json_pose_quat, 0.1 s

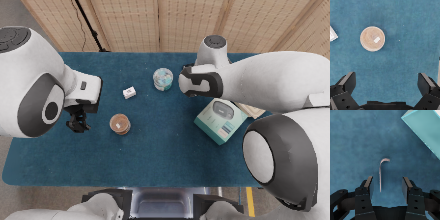R 558 -140 70, 0 -1 -100, -100 -7 0, 40. L 325 248 302, -2 -1 -100, -100 -1 2, 85. Camera 146 -2 849, 35 2 -94, 6 -100 1
{"right": {"position": [0.558, -0.140, 0.070], "rotation": [0.002, 0.730, -0.684, 0.002], "gripper": 0.040}, "left": {"position": [0.325, 0.248, 0.302], "rotation": [0.012, 0.711, -0.703, -0.004], "gripper": 0.085}}

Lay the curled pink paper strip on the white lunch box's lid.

{"right": {"position": [0.571, -0.137, 0.033], "rotation": [0.001, 0.730, -0.684, -0.001]}}
